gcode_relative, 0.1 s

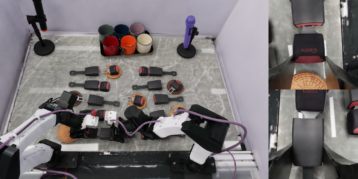R 119 69 43, -5 86 -51, 100 2 -6, 49. L 121 170 56, -10 -69 -72, -100 5 9, 51. Camera -165 12 963, 49 -4 -87, 2 -100 6

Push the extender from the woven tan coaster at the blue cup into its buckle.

T1 G91 G1 X-0.3 Y0.0 Z-5.3 A0.2 B0.0 C0.0 S4.7
T2 G91 G1 X-0.4 Y-0.2 Z-5.4 A-0.1 B-0.1 C0.2 S9.1
